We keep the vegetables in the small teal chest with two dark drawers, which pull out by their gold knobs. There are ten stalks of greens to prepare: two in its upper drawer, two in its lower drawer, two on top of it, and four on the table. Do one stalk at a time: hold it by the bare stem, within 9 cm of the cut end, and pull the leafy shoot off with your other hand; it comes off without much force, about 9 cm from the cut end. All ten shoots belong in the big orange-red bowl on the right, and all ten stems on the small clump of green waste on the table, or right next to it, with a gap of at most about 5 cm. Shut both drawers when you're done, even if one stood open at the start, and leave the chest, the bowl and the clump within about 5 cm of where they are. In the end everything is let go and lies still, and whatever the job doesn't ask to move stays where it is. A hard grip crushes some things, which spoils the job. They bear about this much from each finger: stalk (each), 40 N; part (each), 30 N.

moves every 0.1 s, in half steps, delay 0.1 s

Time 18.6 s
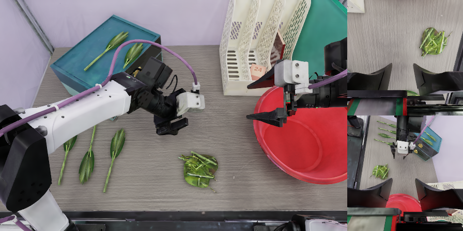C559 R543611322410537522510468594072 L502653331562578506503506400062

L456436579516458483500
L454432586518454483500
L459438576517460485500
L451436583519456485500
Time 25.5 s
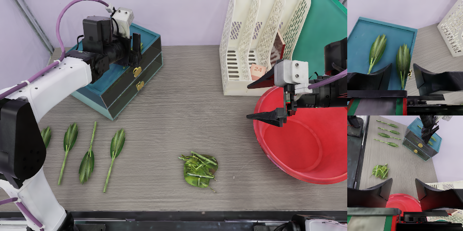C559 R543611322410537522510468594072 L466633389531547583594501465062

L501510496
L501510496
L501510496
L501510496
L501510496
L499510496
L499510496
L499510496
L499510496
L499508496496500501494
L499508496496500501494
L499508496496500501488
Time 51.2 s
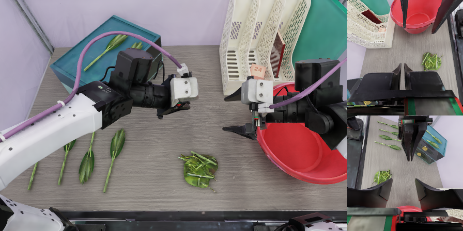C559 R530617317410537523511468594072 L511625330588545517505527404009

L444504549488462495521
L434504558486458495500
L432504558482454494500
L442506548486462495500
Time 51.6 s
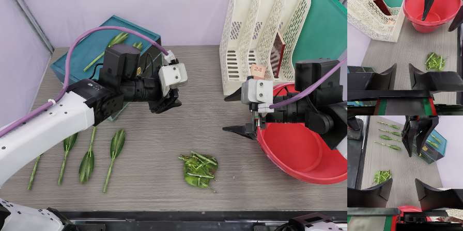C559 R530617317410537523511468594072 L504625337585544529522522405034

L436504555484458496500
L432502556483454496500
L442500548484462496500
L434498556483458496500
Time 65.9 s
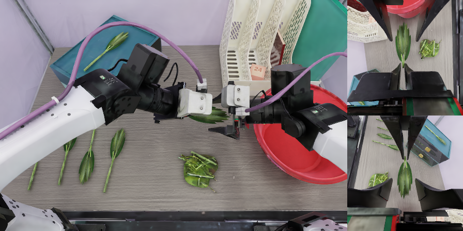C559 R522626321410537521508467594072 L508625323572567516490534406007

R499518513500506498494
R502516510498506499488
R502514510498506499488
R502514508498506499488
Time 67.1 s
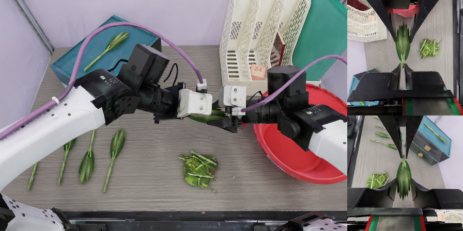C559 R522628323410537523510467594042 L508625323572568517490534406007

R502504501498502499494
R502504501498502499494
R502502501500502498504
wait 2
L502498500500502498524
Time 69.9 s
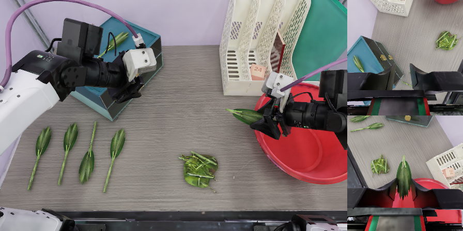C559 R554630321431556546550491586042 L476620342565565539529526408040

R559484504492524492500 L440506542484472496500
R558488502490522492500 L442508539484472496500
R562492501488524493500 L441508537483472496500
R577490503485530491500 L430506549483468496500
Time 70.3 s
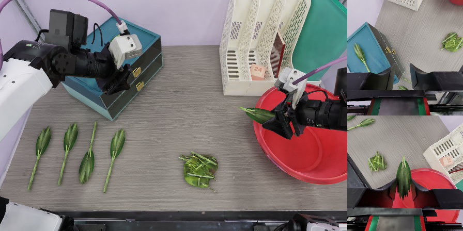C559 R562629320438560550559495580042 L467620349560567543542520411040

R588490505483534490500 L418508558481464497500
R591492502481534488500 L417510554479462497500
R582494500483530490500 L431512544479468499500
R588500498481532488500 L432512542479468499500
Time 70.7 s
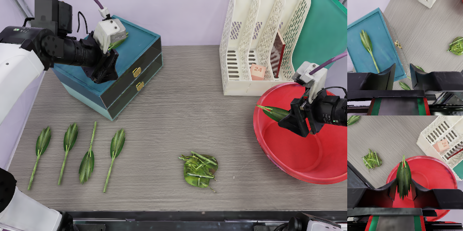C559 R575629321450567554573500568042 L455619360554569548557512419040

R592504495479534489500 L429514538478466501500
R580502496483530490500 L437514530480470503500
R578516497489520490500 L438514526483472504500
R577528495494510493500 L445516520483474504500
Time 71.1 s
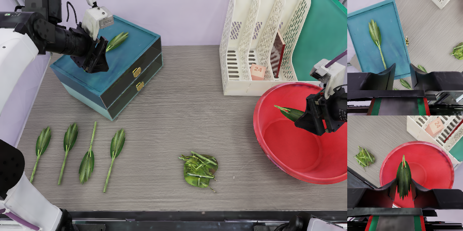C559 R585630320459573554581503558042 L448619365549572550566507425040

R580536496499506494500 L446514522483476504500
R569556497 L442514525483474506500
R550570496503494497500 L440516525481474507500
R531562498503492497500 L450518515483478506500
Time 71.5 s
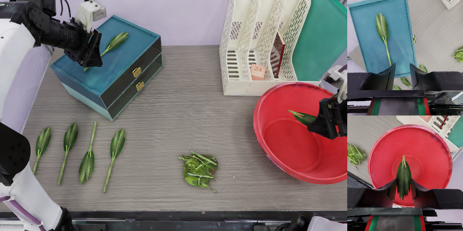C559 R596636319464576554585503552042 L443619370544574550572504430040

R522564505506492499500 L450516515483478506500
R517564512510492498500 L450518513483478506500
R515570511512494497500 L449514517483476506500
R515572509510496498500 L446518516483476506500
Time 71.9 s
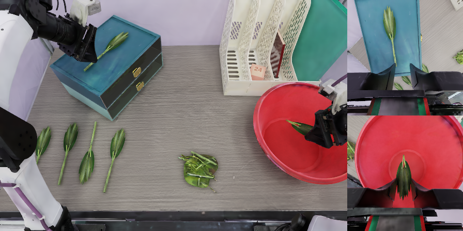C559 R598647317463577551584505554042 L438619374540577550576502435040

R514562513512496497500 L449520509483478506500
R515552517512496497500 L454520505483480506500
R515534517512496497500 L463518501484484504500
R512530516512498499500 L472516497488486503500
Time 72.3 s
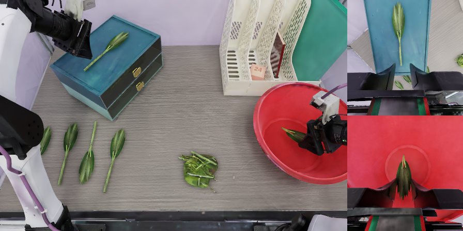C559 R599658316463578551584505554042 L433620378535580549581501441040

R511528512510498499500 L477516491488488503500
R508526508510498499500 L479516491491490504500
R506526507508498500500 L480514493493492504500
R506522507508498500500 L481512497495492503500
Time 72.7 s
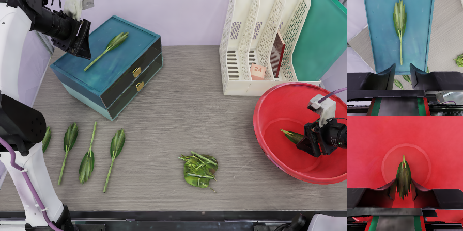C559 R599662317463577552584503554042 L432620377534581548582499442040

R506520507508498500500 L483512496495492503500
R506516507506498500500 L487510497497494503500
R506516507506498500500 L493510498
R505518505506498500500 L500508498
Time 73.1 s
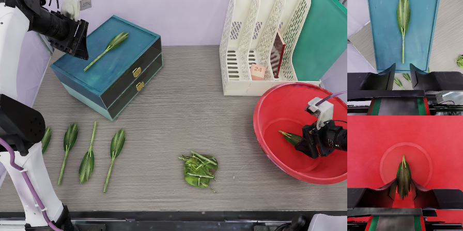C559 R600664317464577553584502554042 L430621377531582547584500445040

R505522503505496503500
R503516503505496503500 L502496501
R505508505505498503500 L502494501
R503504503506498500518 L503494503
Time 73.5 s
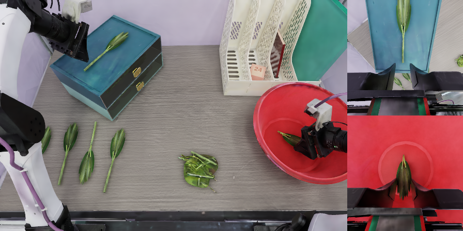C559 R600666317463576553584503554042 L430623376531583546584499446040

R503504503504498501518 L501490504
R503504503504498501515 L501490504
R502504501 L501490504
R502502501 L501492504
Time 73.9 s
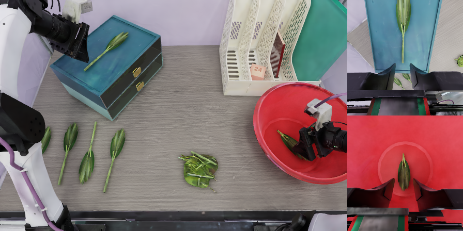C559 R600666318463576553584502555059 L430623376531583546584499446040

L502492501
L502492500
L502494500
L502494500
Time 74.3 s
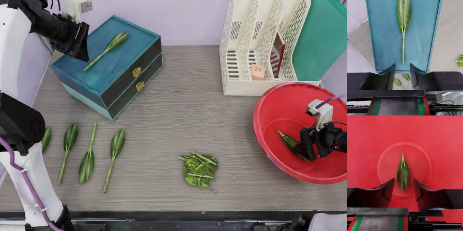C559 R600667318462575554583502555059 L430623377531583546584499446040

L502494500
L501494498
L501494498
L502494500
L502494500
L501494498
L501494498
L501494498
L502496500
hold
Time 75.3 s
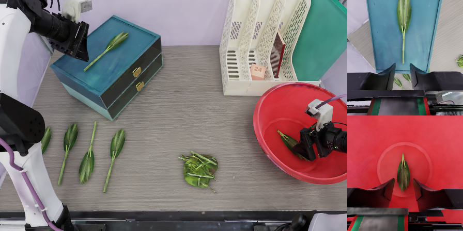C559 R600667318462575554583502555059 L430622377531583547584500446040

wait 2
R500474500 L502516501500502498500
R500446498 L503532503
R494418500500500500500 L503540505498504499500
R493390506506498499500 L504540509
R490376509510496498500 L503534514
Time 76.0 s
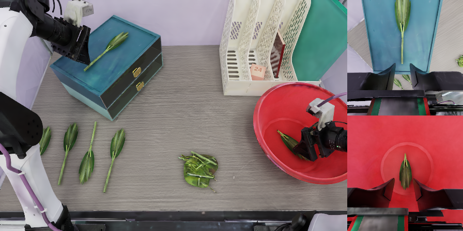C559 R600660317462575554583503555059 L430625376531583546584499445040

R486408501 L505530511
R476414496503494505512 L504528507
R469414493504492507512 L504522509
R467396498506490507509 L502528508
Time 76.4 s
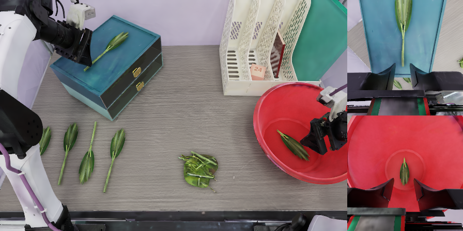C559 R599650317461574555583502556067 L430629377531583546584498445040

R474408502509492502500 L503524505
R471414499509492502500 L503522505
R468426496507490504500 L503518505
R468426498507490504500 L505520503
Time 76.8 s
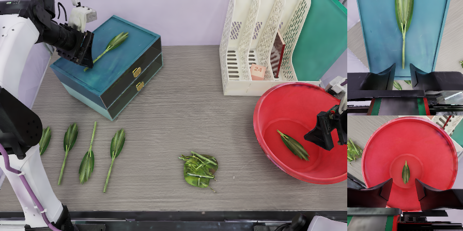C559 R597640317459572556582503557071 L430631378531583546584499445040

R471426501509490502500 L505520503
R473438501508492500500 L505516503
R475446500508492500500 L505512503
R479450499508492500500 L506514500
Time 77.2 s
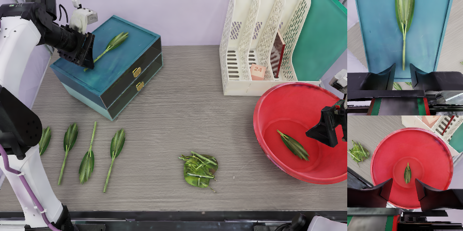C559 R595634317456571556581504559071 L430633379531583546584499445040

R482450502508492500500 L506518500
R482448502508492500500 L506518499
R482450502508494498500 L506516500
R480452503508494498500 L506516500
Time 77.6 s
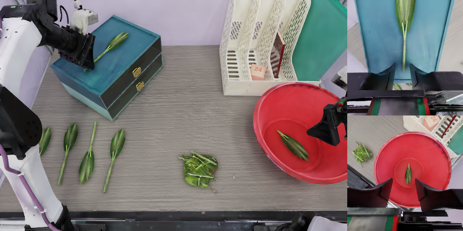C559 R594631317455570556580504559071 L430634379531583546584499445040

R482458502508494498500 L506514500
R484462502508494498500 L508514498
R486464501508496498500 L508512498
R488466503508496498500 L507512496
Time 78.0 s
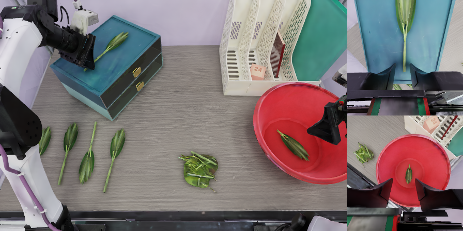C559 R593629317454570555580505560071 L430634379531583547584499445040

R488466503508496498500 L507512496
R488466503508496498500 L507512496
R490470502508496498500 L507510496
R492482502506496499500 L505510497
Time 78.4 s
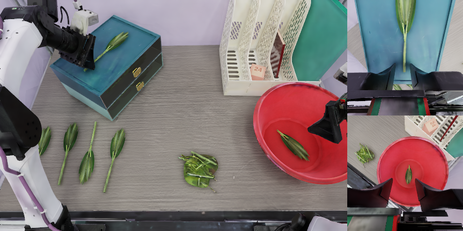C559 R592626317454568557579502561071 L430634379531582547584499445040

R496494499 L505510497
L503510497
R500504502 L501510498
R502504501 L501510496
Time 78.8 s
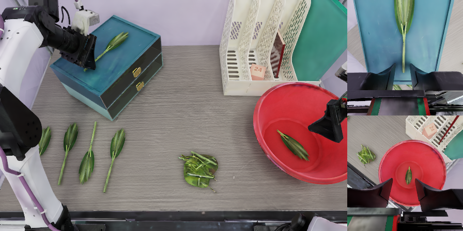C559 R591624317453568557579502562071 L431634379532582547583500445040

R502504501 L501510496
R502504501 L501510496
R502504501 L501510498
R502504501 L501508498
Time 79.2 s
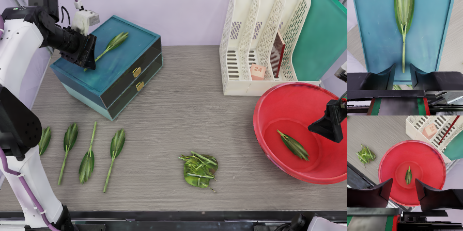C559 R591625317453568557578501562071 L431634379532582547583500445040

R502504501 L501508498
R502504501 L501508498
R502504501 L500508498
R502504501 L501508496
L500508498
L500508498
L500508498
L500508498
L500508498
L500506498498502500492
L500504498498502500492
L500504498498500500484
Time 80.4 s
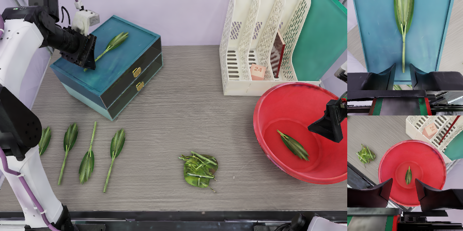C559 R591625317453568557578502562071 L431635379532582547583500444033

L500502498498500500484
L500502498498500500484
L498502500498500500486
L496502501500498500489
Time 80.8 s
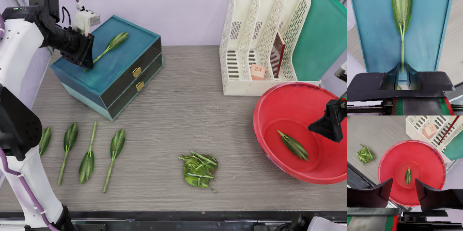C559 R592625317453568557578501562071 L431635379532583546583499444012

L497502503500498500494
L495502503
L493502504
L495502503
R479496497502494500500 L492492502500498502507
R460490496506486499500 L491480498
R435484494512474499500 L488454493503506503500
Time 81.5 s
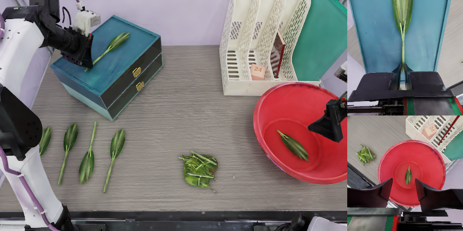C559 R591625318453568557577501563071 L432635379533583546582499443006

R418476492516468498500 L484426485507514502500
R419472491518468498500 L487402472512524505500
R424472492518470498500 L495384464517530504500
R435476494516474500500 L501380456519534503500
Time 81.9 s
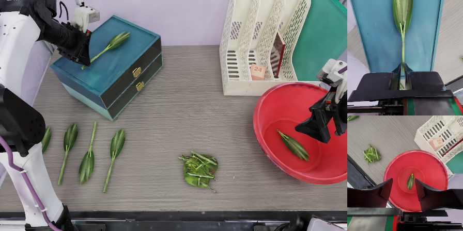C559 R578622317445565552565495575071 L431627376534584543578501437006

R455484495511482501500 L501406465515526500500
R455484495511482501500 L520422456516528500500
R451484496512482499500 L538442445515530500500
R441480494514476499500 L555448432516536500500
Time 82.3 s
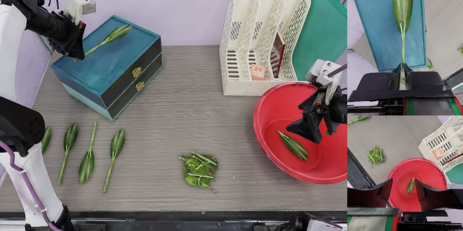C559 R573620317440563550559492581071 L432620372537584540571503429006

R436476491516476500500 L572432432527538501500
R440476492515478500500 L584422440537540499500
R441478494515478500500 L586430449541540498500
R458484496511484501500 L562440476538530497500
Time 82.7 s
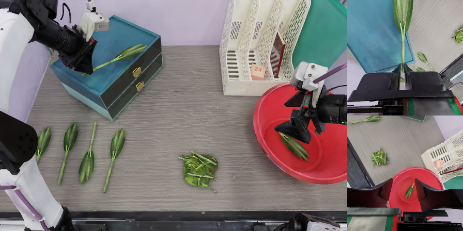C559 R563618316435561545547485587071 L442621359542585531558502418006

R458484496509486502500 L557452481536528495500
R455484495509484502500 L561460480536528495500
R443480494511480501500 L572464465534532496500
R457482494509486502500 L564452476534528496500
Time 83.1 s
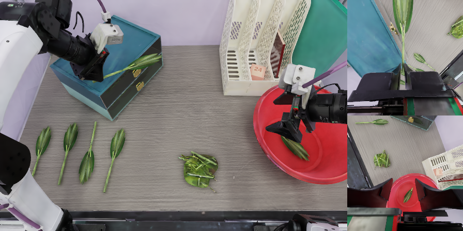C559 R556616316431559541537481591071 L450623352545585529546505412006

R460480496511488501500 L563446478538528495500
R458478498513488501500 L563452478537528493500
R446476497513482501500 L569464464534532496500
R460482498510488499500 L560458475532526494500
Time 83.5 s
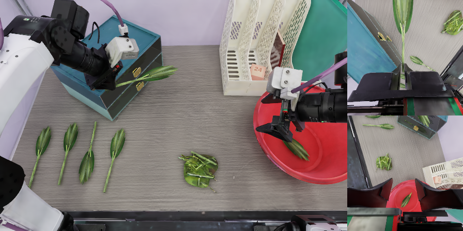C559 R548615315426557535526477594071 L461625344549583525531510406006

R463484501510490499500 L561456479533526494500
R462484505512490499500 L559460479533526494500
R456484505512488497500 L561464472533528494500
R452490508512486497500 L572464465533530494500
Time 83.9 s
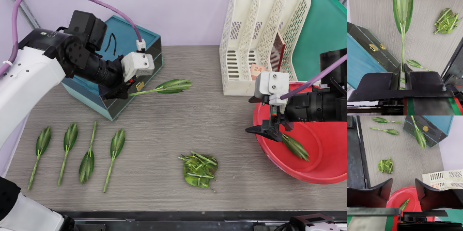C559 R540613313422555529516473595071 L471627337552583521517514403006

R454494514512488497500 L570464468533530494500
R468494518510494498500 L551460483532522494500
R472498519507500496500 L546460486531520492500
R476500520505506497500 L539460492529516493500
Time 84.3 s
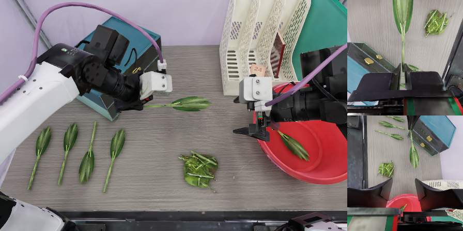C559 R534614314420555524508469595071 L480629330554582518503519402006

R478502518505508497500 L535460493529514491500
R483508521503510497500 L537456493527514491500
R489514521501510498500 L532456496526512489500
R491518521500510498500 L529456499524510490500
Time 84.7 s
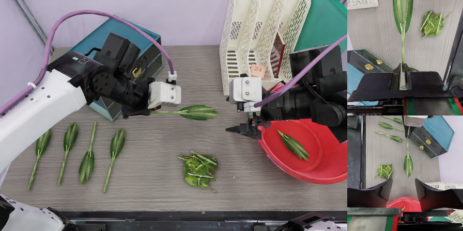C559 R530614314420554525507467594071 L484630327554582516497521402006

R492516518500510498500 L523456500524508490500
R494514516500510498500 L521454501524508490500
R493512514501508498500 L519454503524508488500
R494512516501508498500 L521454501522508488500
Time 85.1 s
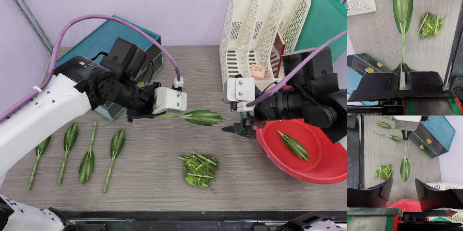C559 R528616316420554525508467594071 L488631325554583515492523403006

R494514516500508498500 L521454503522508488500
R498514515500508498500 L519454503522506488500
R499510513500508498500 L514454507522504488500
R502506510501508498500 L511454510520502489500
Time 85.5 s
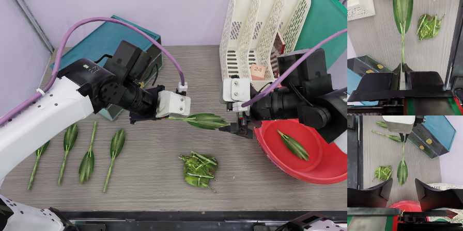C559 R527617317420554525508468594071 L490631323555583514489524404006

R502504508501508498500 L507452513519502487500
R502504508500508498500 L507450513519502487500
R502504508500508498500 L507450513519502487500
R503500505500506498500 L507450513519502487500
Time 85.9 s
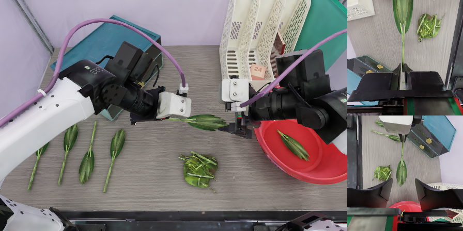C559 R527618317420555526509468594071 L490631323555582515489525404006

R503500503 L507454511517502487500
L506468509512500491500
L503488505505500497500
L503502503
